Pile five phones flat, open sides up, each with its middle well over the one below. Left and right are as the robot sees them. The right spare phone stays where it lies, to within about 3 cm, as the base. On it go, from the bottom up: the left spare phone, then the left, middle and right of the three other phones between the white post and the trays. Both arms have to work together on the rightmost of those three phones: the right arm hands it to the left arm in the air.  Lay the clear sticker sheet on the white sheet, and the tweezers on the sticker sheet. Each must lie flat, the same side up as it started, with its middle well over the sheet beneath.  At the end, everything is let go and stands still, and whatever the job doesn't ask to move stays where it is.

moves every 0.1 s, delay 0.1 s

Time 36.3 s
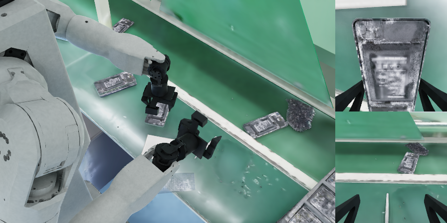C552 R534710399565534568573499432089e421702287 L493735441500600500403500525075e392664480

hold
R507502504499502501500 L494497505500503500490
R514504507497503503500 L489495509500506500490
R524505514496504504500 L481493518500510500490
R531504517496506505500 L476493523500511500490
R534505519495507505500 L472494525500512500490
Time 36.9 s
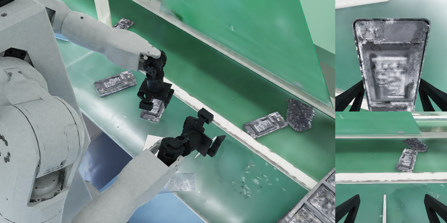C552 R540713402566540564570499429089e425704293 L488732444500600500406500534075e388661483

R533504520496506506500e532513536 L471495526501513500490
R533504520496506506500e534510534 L471497525501513500490
R533505520495506506500 L472498525501513500490
R535504519495506505500 L472499526501513500490
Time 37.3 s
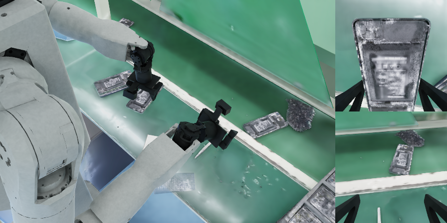C552 R552716408567551554563500422089e435709308 L477730453499600499414500551075e376656488

R534503520496506506500 L472499526501513500490
R533505520496507506500 L472500526500513500490
R532505520497507506500e533500537 L472500526500513500490
R531506520497506507500e534498533 L471500526501513501490e467494501
